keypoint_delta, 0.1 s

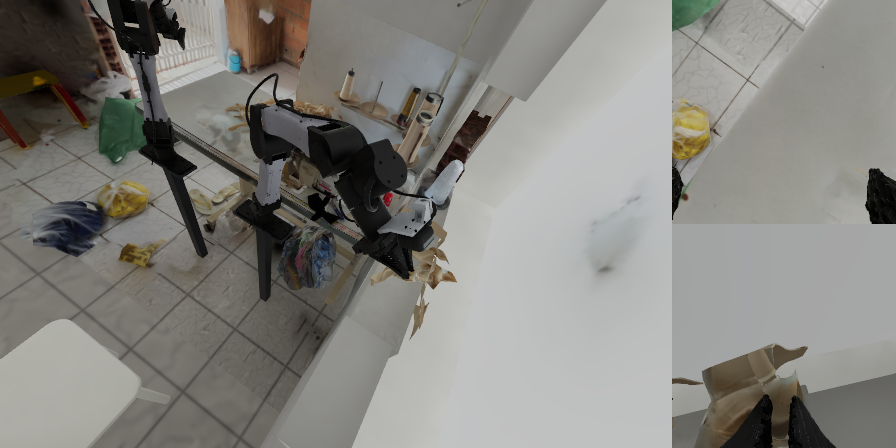R 207 398 219, 64 48 -60, -69 3 -72, 10. L -575 581 1263, -4 91 41, 100 0 10, 90. Camera 798, 16 78 60, 98 -20 0

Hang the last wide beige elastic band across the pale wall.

R531509470511485506529484518 L500500500505500500496500500
